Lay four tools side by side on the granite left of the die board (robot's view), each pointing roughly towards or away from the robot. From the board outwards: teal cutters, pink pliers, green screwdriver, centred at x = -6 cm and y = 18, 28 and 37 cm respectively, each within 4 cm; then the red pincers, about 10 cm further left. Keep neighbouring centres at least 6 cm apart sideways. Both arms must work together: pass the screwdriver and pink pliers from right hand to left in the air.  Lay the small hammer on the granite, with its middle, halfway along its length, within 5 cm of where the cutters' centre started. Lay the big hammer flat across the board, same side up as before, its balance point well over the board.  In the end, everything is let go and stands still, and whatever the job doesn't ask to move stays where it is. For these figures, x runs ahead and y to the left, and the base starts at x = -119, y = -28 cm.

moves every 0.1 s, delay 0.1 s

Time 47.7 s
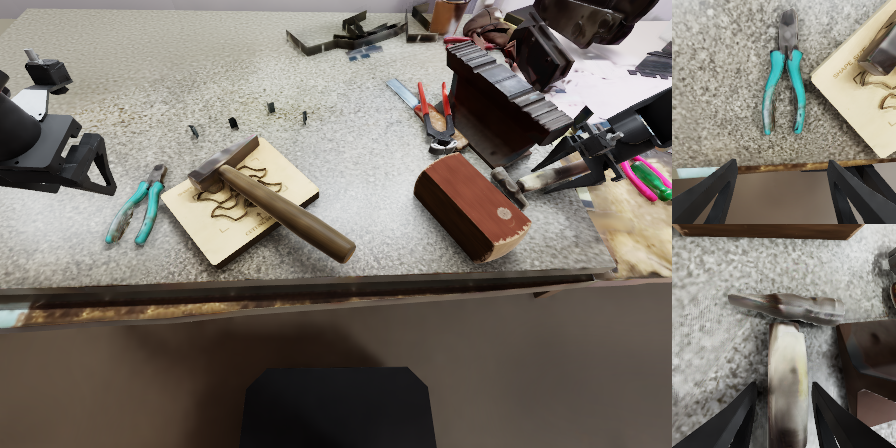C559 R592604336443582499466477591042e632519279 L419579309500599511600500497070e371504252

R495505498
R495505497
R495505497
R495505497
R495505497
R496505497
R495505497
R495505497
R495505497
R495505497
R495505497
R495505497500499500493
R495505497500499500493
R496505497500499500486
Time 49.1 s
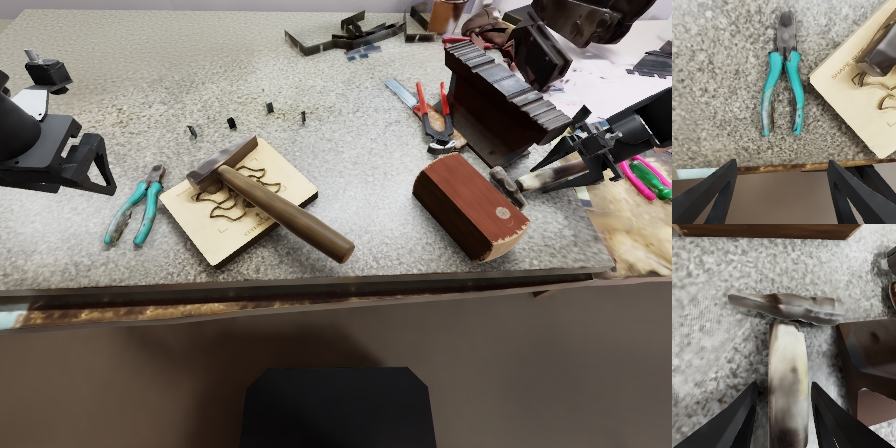C560 R595608337443582500467477591039e634523279 L422582311500599511600500497070e373508255

R496505498500499501486
R496504497499499501486
R496502497499498501486
R497502496499499500493
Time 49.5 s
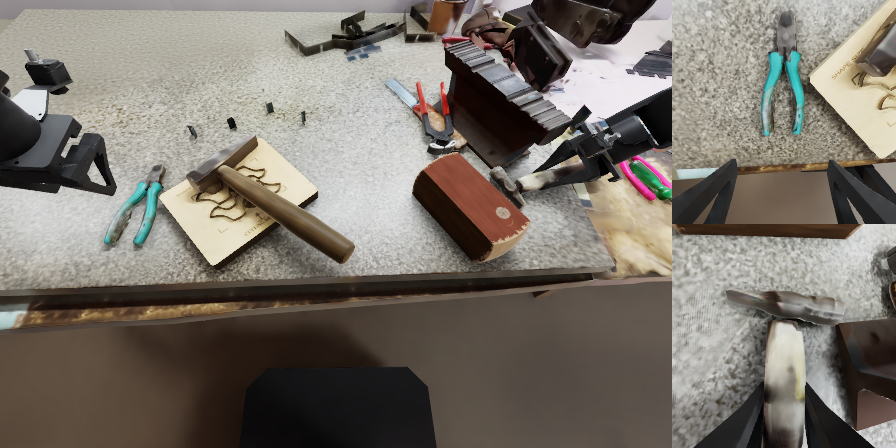C560 R594608337442582500467476591027e634523279 L422582311500599511600500497070e373508255

R498502497499499500493
R499502497500499500493
R499502497
R500495497
R499488497
R500469498
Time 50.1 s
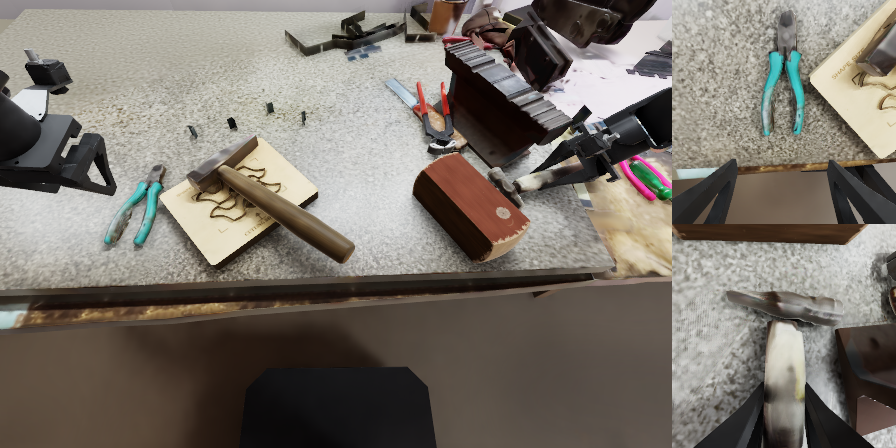C560 R593608337442582499466477591027e634522279 L422582311500599511600500497070e373508255

R501452501
R502435507504501501490
R503431508505501501490
R502433506504500501490
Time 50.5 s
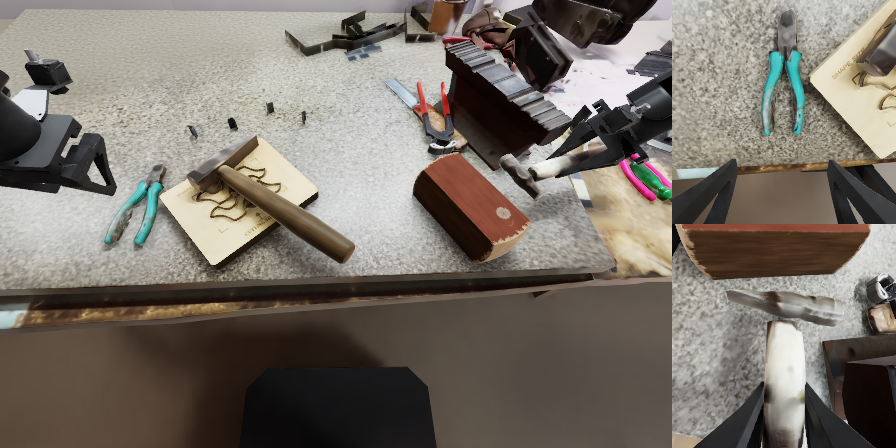C560 R593594335444583496464481591027e636516277 L422582311500599511600500497070e373508255

R502435504504501502490
R496443507504504502490
R489451508504506503490
R472468513504511505490
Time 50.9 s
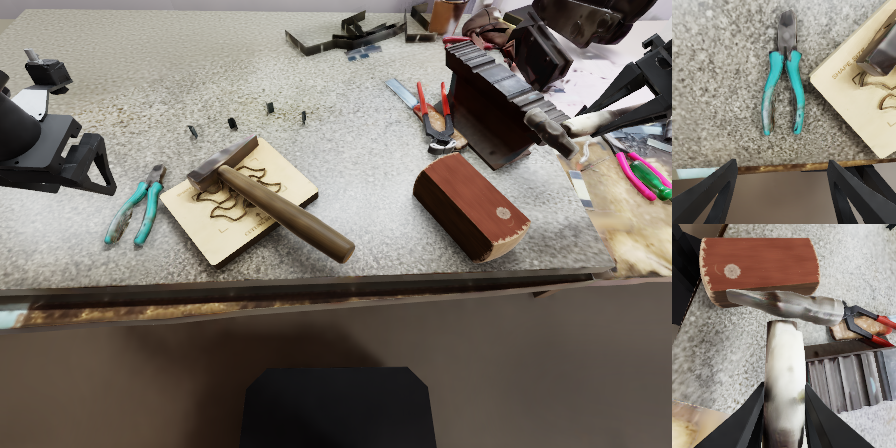C560 R591574336443582498468480592027e637509273 L422582311500599511600500497070e373508255

R457479518505516506490e498495503
R449488522504519507490e495494507
R443498516501520505490
R432494516503518507490
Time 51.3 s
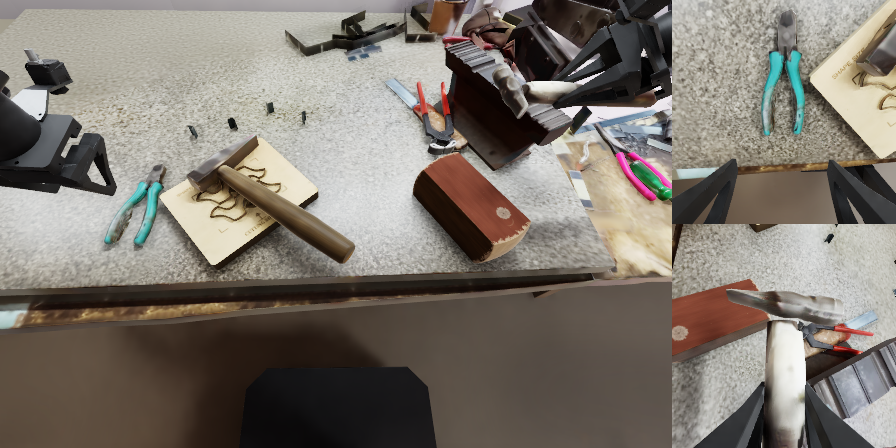C560 R574568344438576518497475597027e636508275 L422582311500599511600500497070e373508255

R428495511502516508490
R427499510501517507490
R426503508500518506490
R424506508499519505490
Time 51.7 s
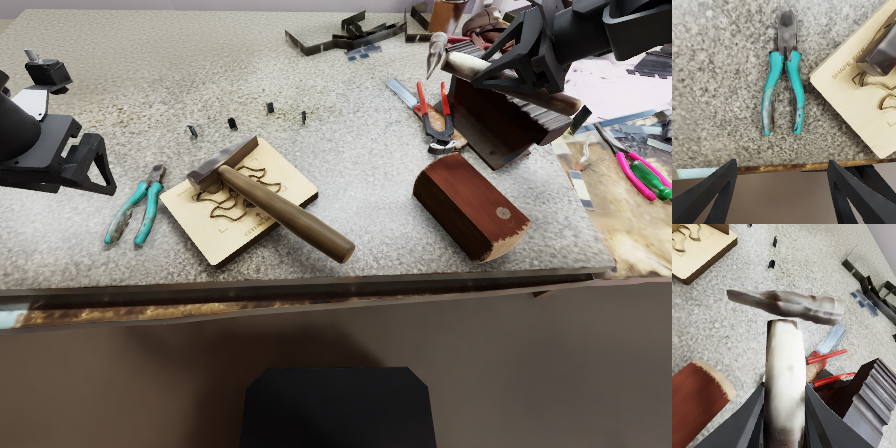C560 R549568354442570542532473591027e630511284 L422582311500599511600500497070e373508255

R424507509499519504490
R426514509498520501490
R429520509497521499490
R437522508496518498490e430528543
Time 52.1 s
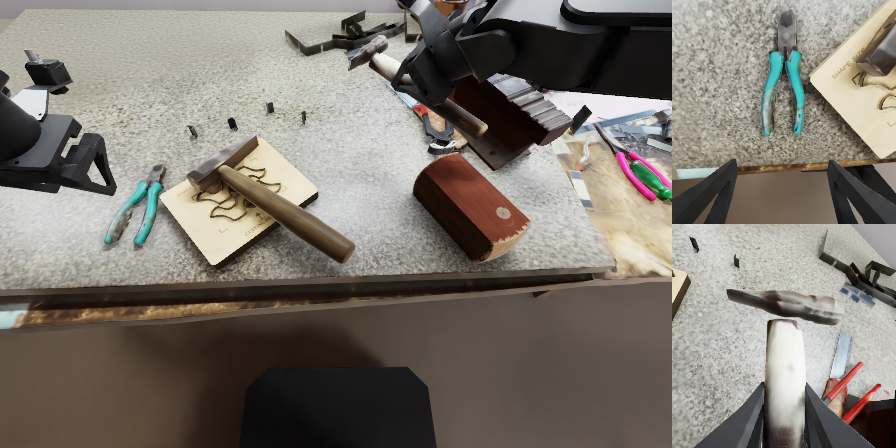C560 R524576360460571558563476574027e611519302 L422582311500599511600500497070e373508255

R447522510496517497490e432525533
R471513515499515498490
R483505514501509498490
R496496512502505499490
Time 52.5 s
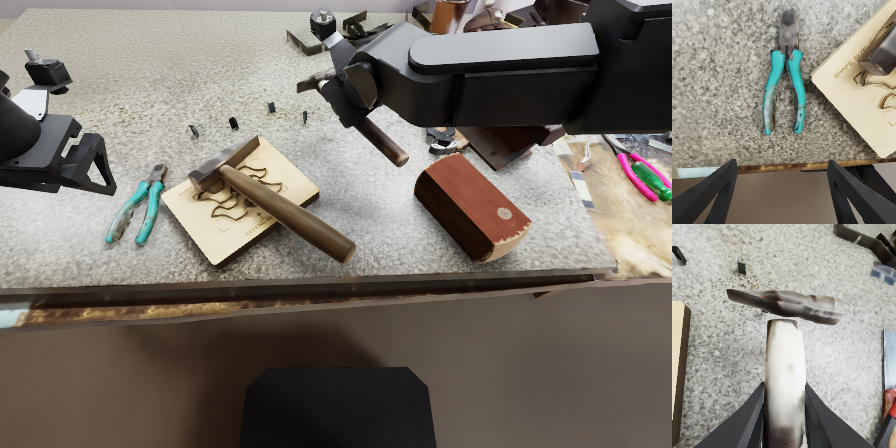C559 R501583358474577558575478562027e584525314 L419579308500599511600500498070e371504252

R503495511502503500490
R502493507
R502493505
R502493506
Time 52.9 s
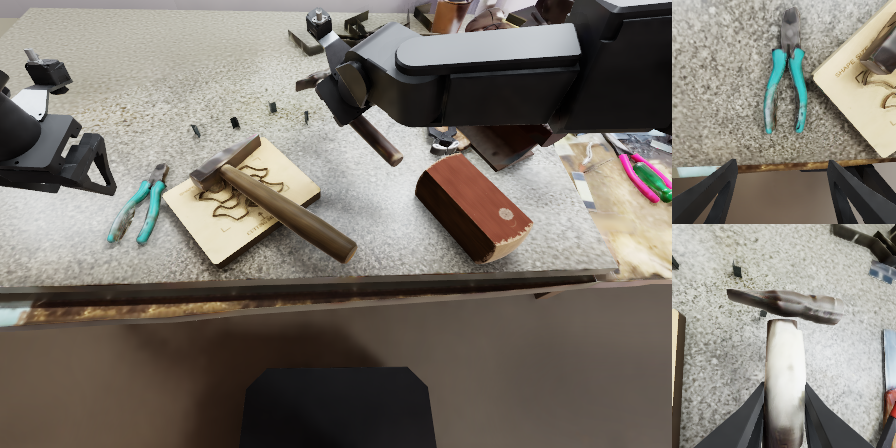C559 R501584359477577559577478560027e582525314 L419579309500599511600500497070e371504252

R501492506
R502493506
R502493505
R502494503
R501495502
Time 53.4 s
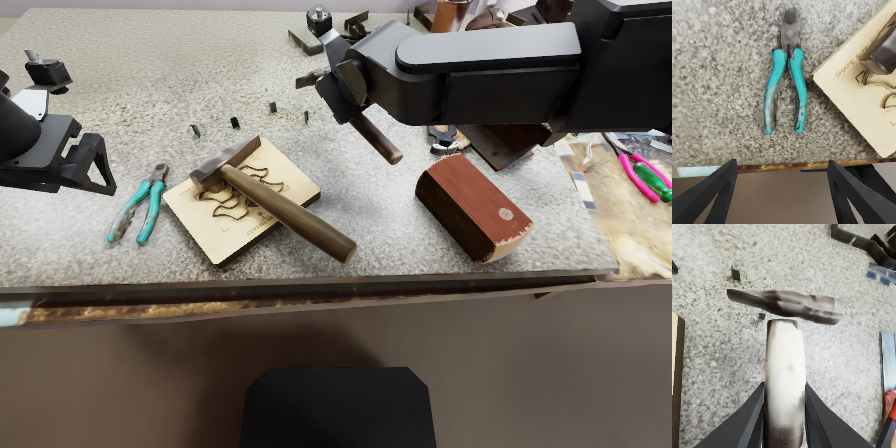C559 R501583360477577560577478559027e582525314 L419579309500599511600500497070e371504252

R500496502
R499497501
hold
hold
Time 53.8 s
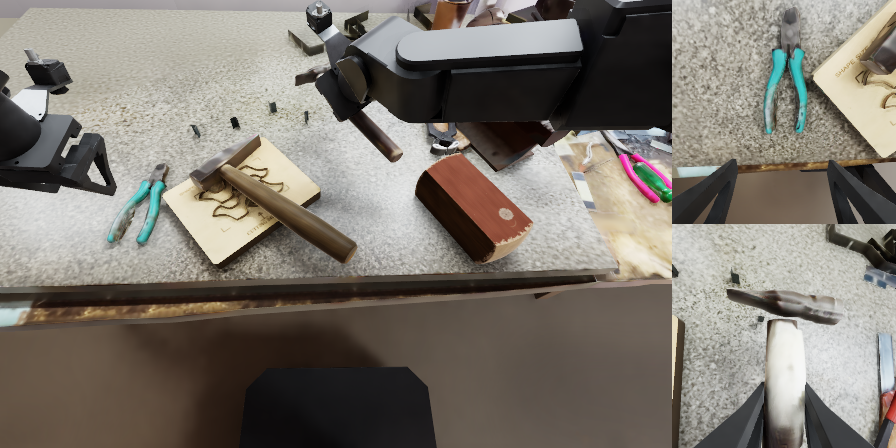C559 R501582361476576560577477559027e582524314 L419579309500599511600500497070e371504252

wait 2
R501505499
R502510499499501499490
R504524496497501498490
R506538493495502496490
R507547491493502496490
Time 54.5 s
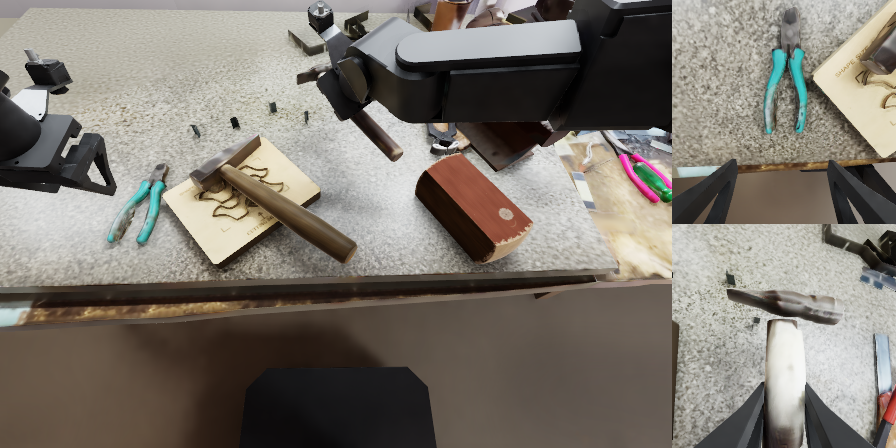C559 R502584362478576561578476558027e582525314 L419579309500599511600500497070e371504252

R505549489492501496490
R501540491494500497490
R499533493496500498490
R497524494
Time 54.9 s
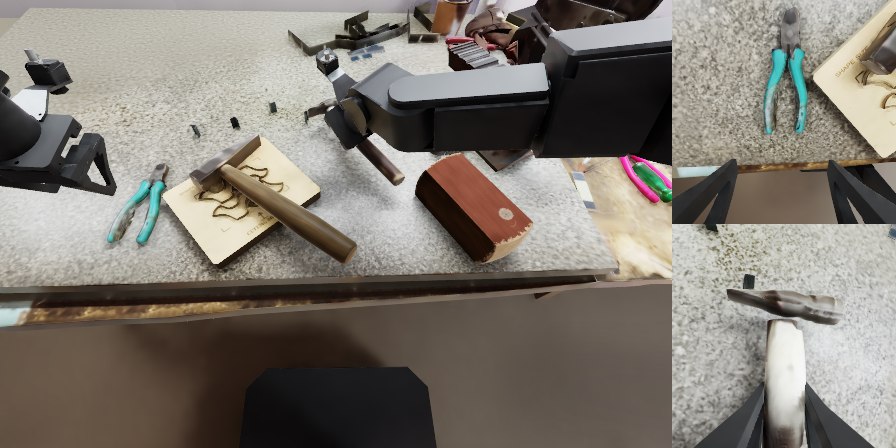C559 R505598360483581556578476558027e581532314 L419579309500599511600500497070e371504252

R497521493
R496515493
R496510494
R495508494499499499522
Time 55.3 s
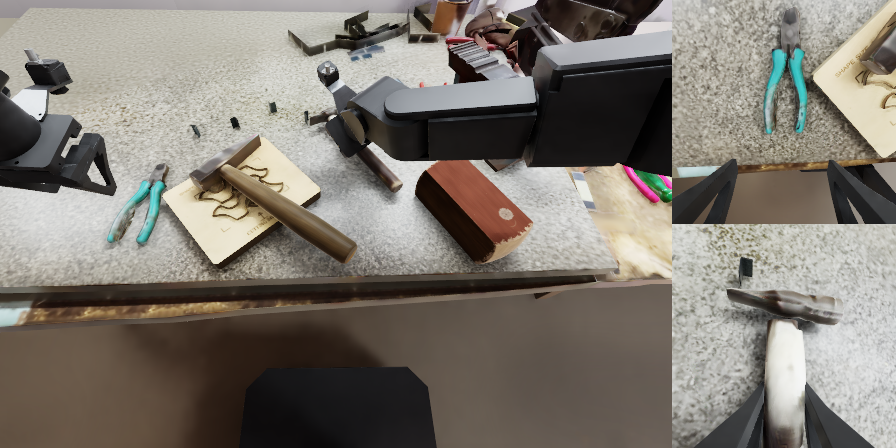C559 R506602360483581556578477557027e580535314 L419579309500599511600500497070e371504252

R495508494499499499522
R495508493498499499517
R497508493
R498508494
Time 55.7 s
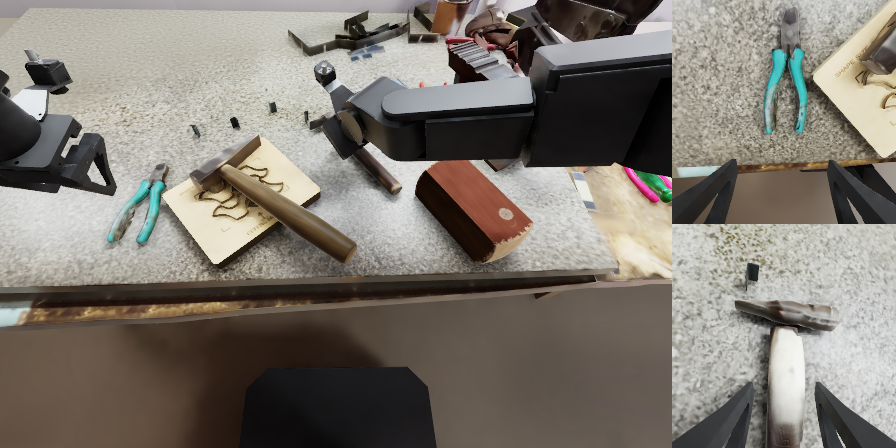C559 R504602360483581556578476558047e579535314 L419579309500599511600500497070e371504252

R500506496
R500504497
R501499495
R502494491
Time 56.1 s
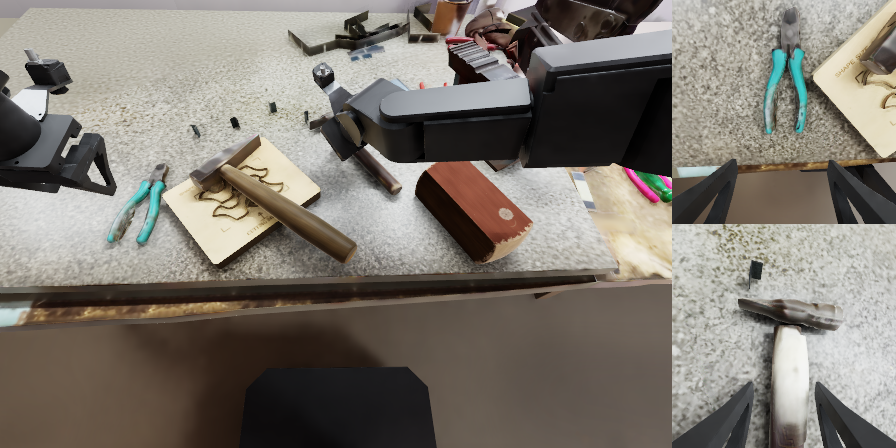C559 R504603359483581556578476558047e579534314 L419579309500599511600500497070e371504252

R504480484
R506469479
R516460488502504502524
R526459498503510503524
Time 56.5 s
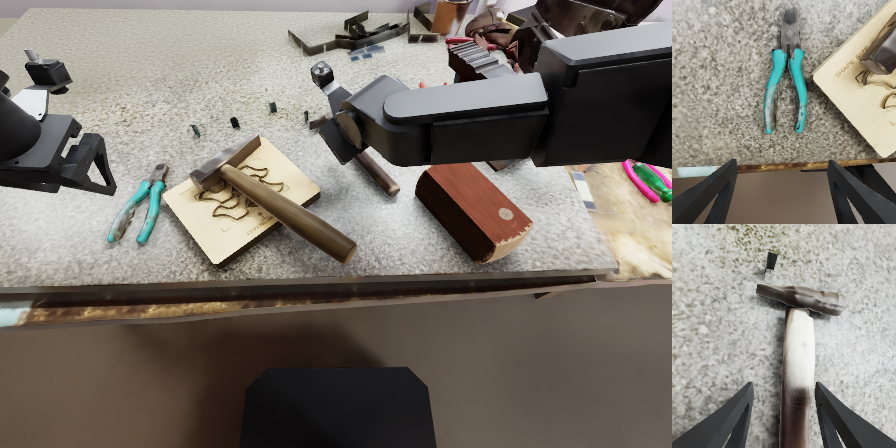C559 R505597353485582555579477557052e581532314 L419579309500599511600500497070e371504252

R535456504502516505515
R541450508502520505500
R549451513497523504500
R553456514493524503500
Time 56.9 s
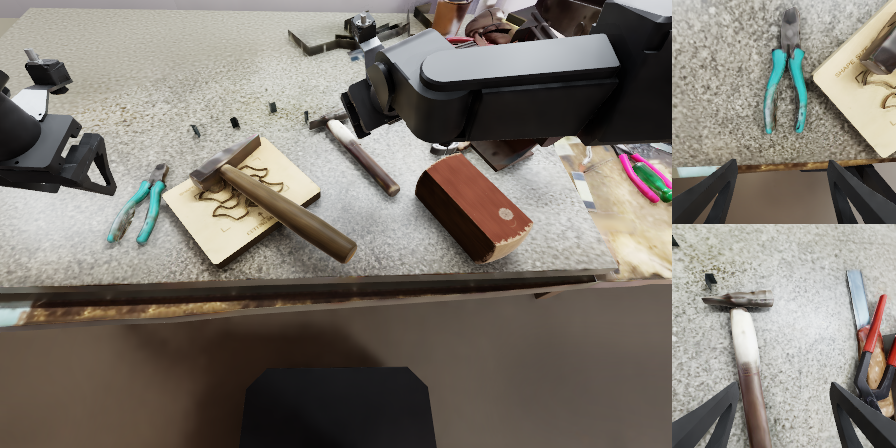C559 R518582355495582557591480536071e588524312 L419579309500599511600500497070e371504252

R556468516488525500500
R556479517484525499500
R550494520485522498500
R545507519486518498500
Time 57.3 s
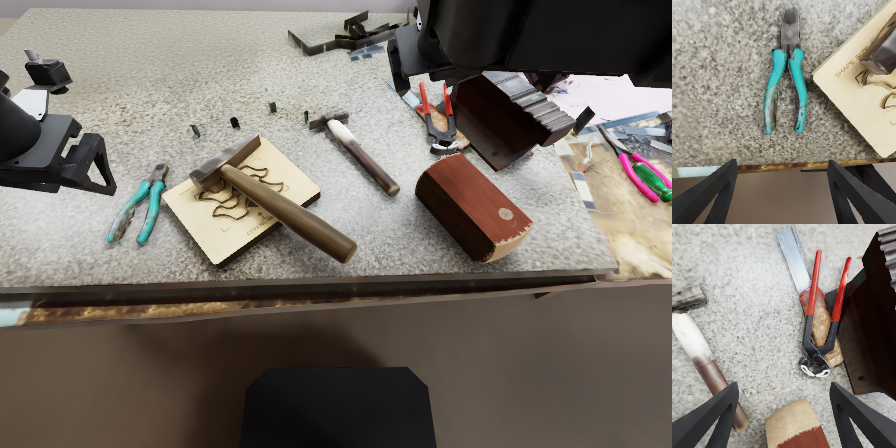C559 R536573358511592537598484511071e593514310 L419579309500599511600500497070e371504252

R535522515488512499500
R527530512491509499500
R517529506493506500500e497505502
R511524502495503500500e495501502
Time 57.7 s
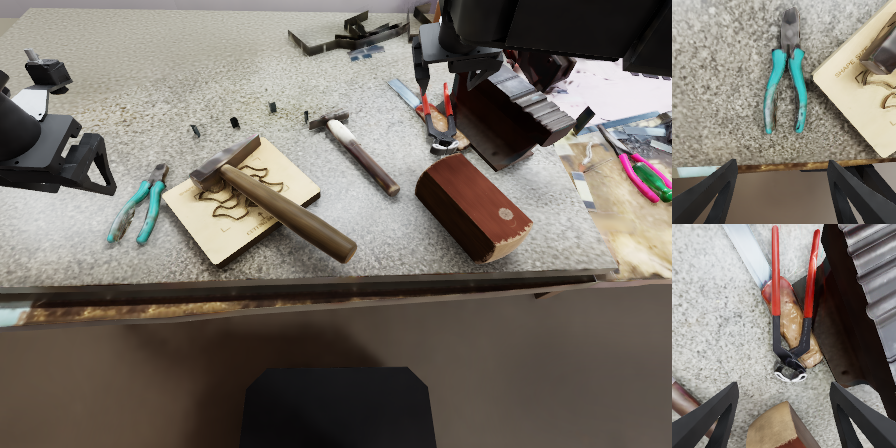C559 R546581363516597520599484499071e593514310 L419579309500599511600500497070e371504252

R506507504
R500496504
R498495502
R499495502
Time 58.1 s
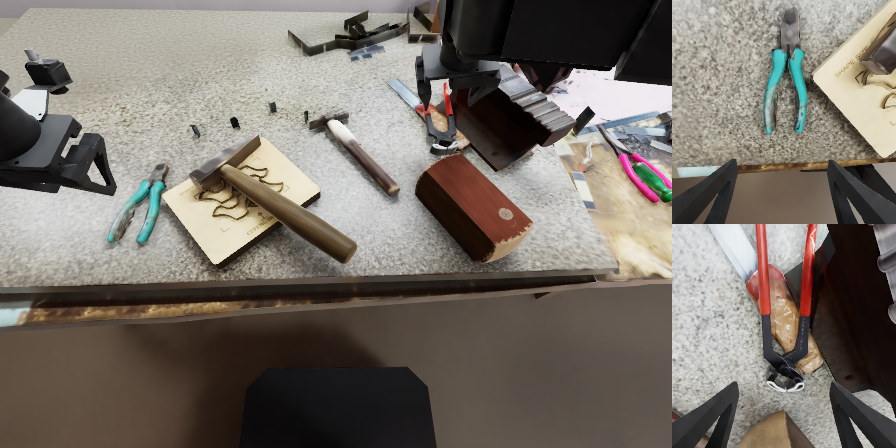C559 R549586364518597517598482498071e592515311 L419579309500599511600500497070e371504252

R499495502
R499495502
R499496501
R499498500
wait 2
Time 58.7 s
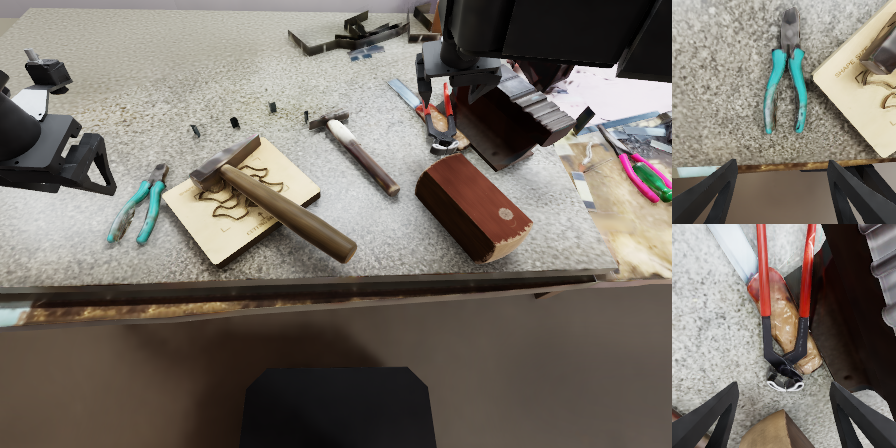C559 R549585364518597517598482498071e592514311 L419579309500599511600500497070e371504252

R500503501496500500500
R502507502493501500500
R505516506494502500500
R508524506494502500500
R510532502495503499500e492511504
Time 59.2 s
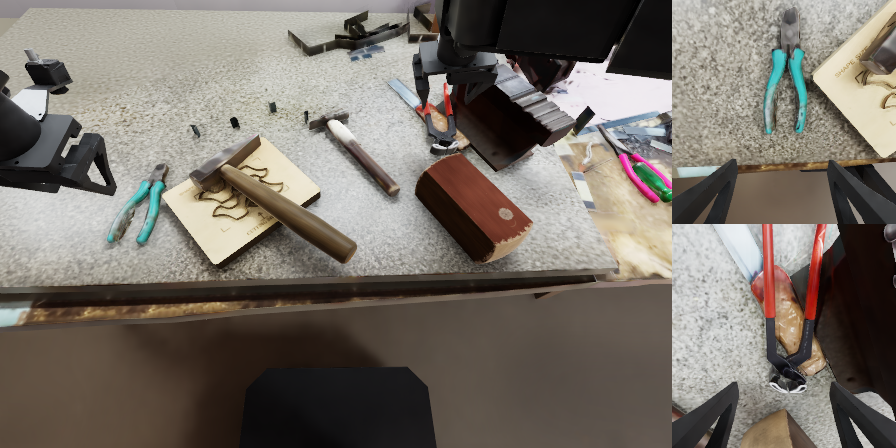C559 R548587366516598511599484500071e590515312 L419579309500599511600500497070e371504252

R509538499497502499500e493515503
R508532499
R507527498
R505522499
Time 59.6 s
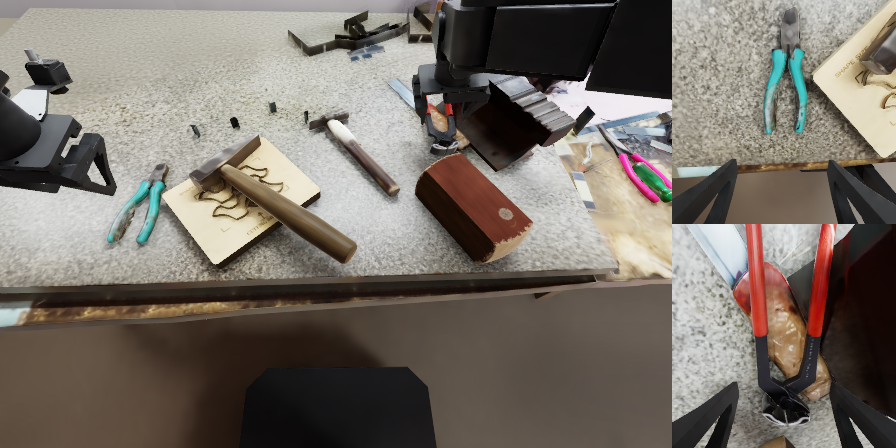C559 R551598367517598508599483499071e588519312 L419579309500599511600500497070e371504252

R503518499
R502512498
R502508498
R501506498
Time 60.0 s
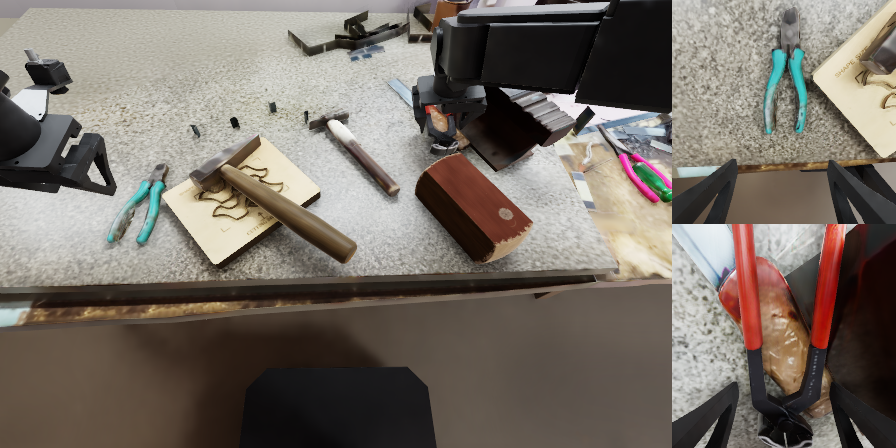C559 R552602367517598508599483499071e588522313 L419579309500599511600500497070e371504252

R501505498
R501505498
R501506498
R501505498
R500502499
hold
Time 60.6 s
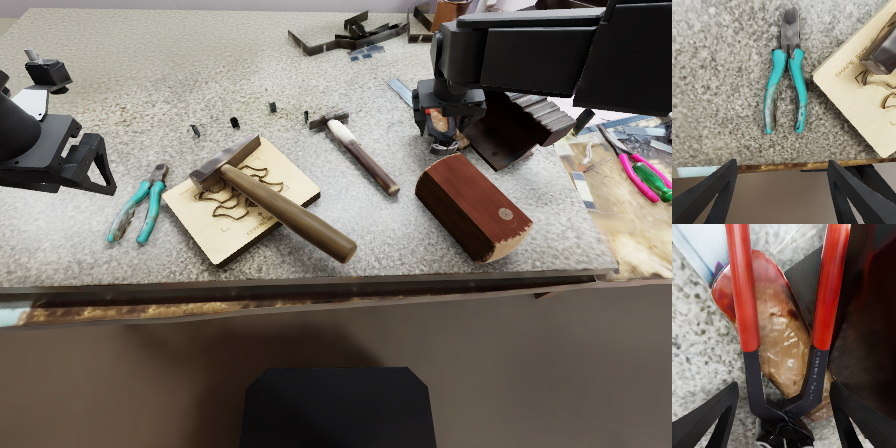C559 R552604366517598507599483498071e588523313 L419579309500599511600500497070e371504252

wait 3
R500499500500500500493
R500499500500500500493
R500499501500500500486
R500499501500500500486
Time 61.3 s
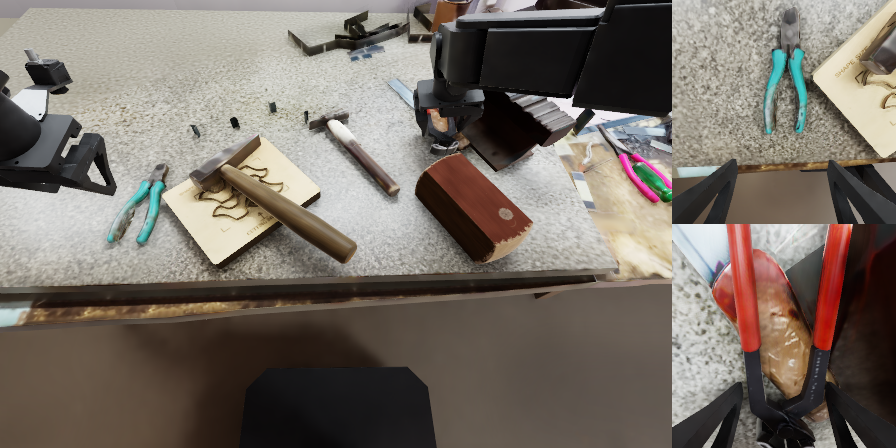C559 R552604366517598507599483499062e588523313 L419579309500599511600500497070e371504252

R500499500500500500486
R500499500500500500486
R500499500500500500493
R500500500500500500493
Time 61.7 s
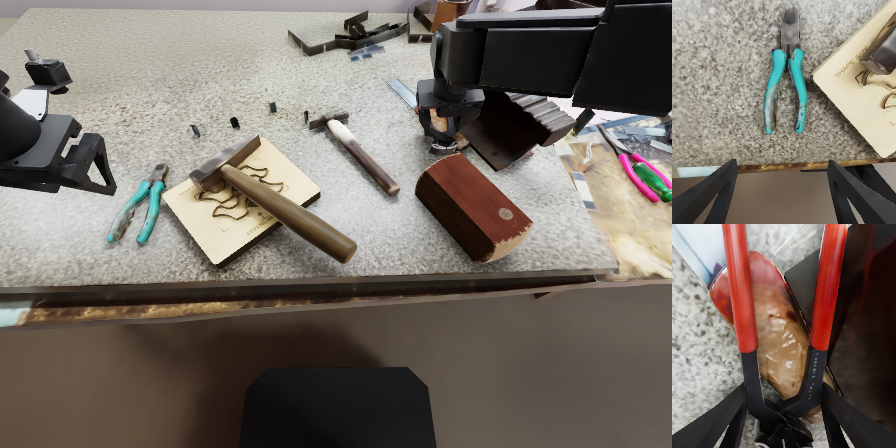C559 R552604366517598507599483498055e588523313 L419579309500599511600500497070e371504252

R500500500500500500493
hold
R499493500
R500487500
R499480500 L503499500501501499500
R498472502 L506497501502501498500
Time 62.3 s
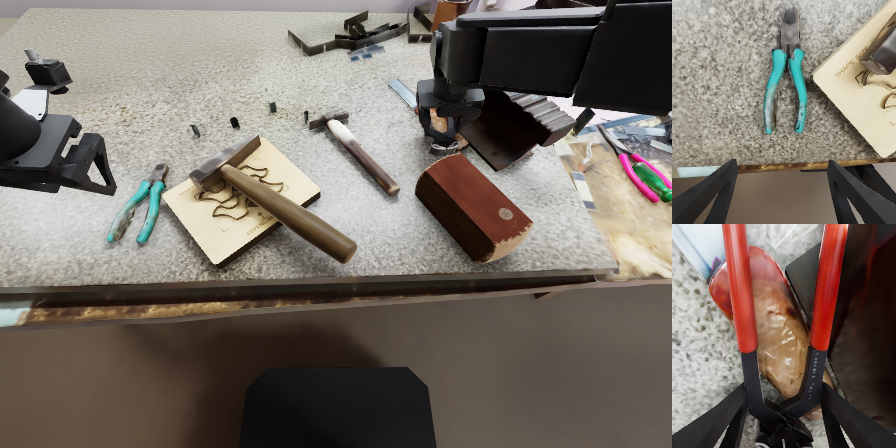C559 R552603365517598505598483499055e587522313 L419579309500599511600500497070e371504252

R488469503502495500490 L513494503504503494514
R478472501502491500490 L520492504505505490514
R472468499501490500490 L527490506507506486508
R467461498501489500490 L532490506509507483500
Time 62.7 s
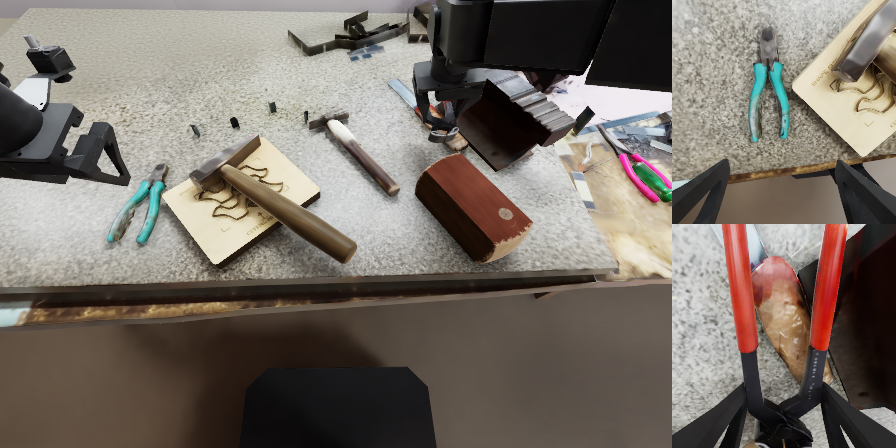C559 R547594365517598506598483504055e587515313 L425576311511598517599490492083e370505251

R475452501503492501490 L536490507510508481500
R485449501504496502490e497458496 L537489505509508480500
R489457495505496508490e514467491 L536489507509508481500
R489462491508494512490 L536489508509508481500
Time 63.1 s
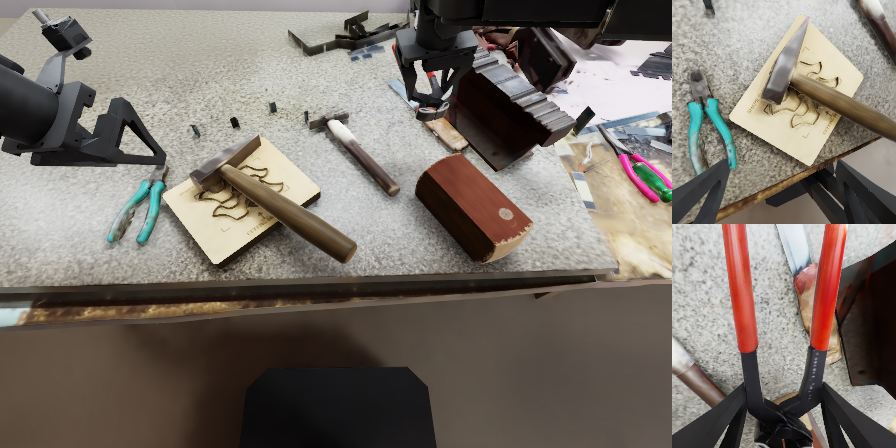C559 R537579363513599509598486514055e585506313 L440570315540587529591466476083e370506249

R487474480509491521490 L535490510509508481500
R491480475511490525490 L536490511509508480500
R489486470511488527490 L537490511509508480500
R485492466510487527490 L539491511509509481500
